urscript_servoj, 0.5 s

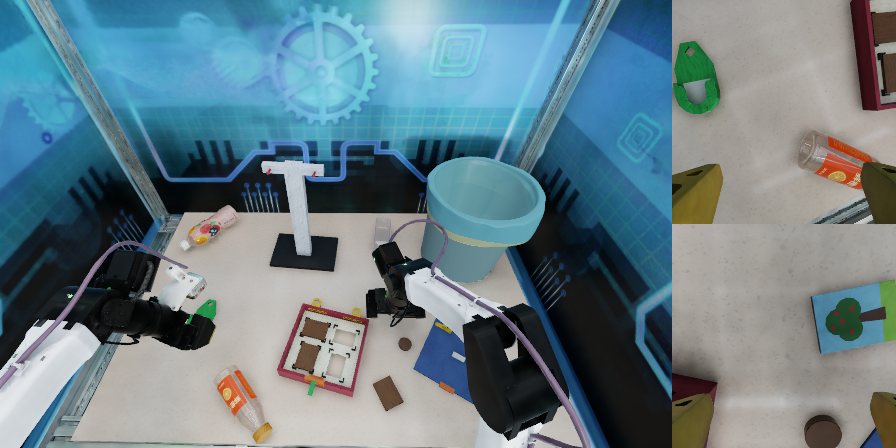R joints 20 106 73 -44 7 19, 367 -189 63, 25 -3 -97, 1 -100 3, 84. L joints -4 69 63 -63 13 13, 256 247 190, 34 -24 -91, -36 -93 11, 76. Camera -42 -63 807, 69 3 -72, 2 -100 -1
servoj([0.3521, 1.8556, 1.2752, -0.7648, 0.1226, 0.3254]) # right
rq_move(25) # right
servoj([-0.0772, 1.1994, 1.1078, -1.0962, 0.2267, 0.2183]) # left
rq_move(48) # left

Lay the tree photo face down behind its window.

servoj([0.2090, 1.8480, 1.2740, -0.6712, 0.0300, 0.0510]) # right
rq_move(23) # right
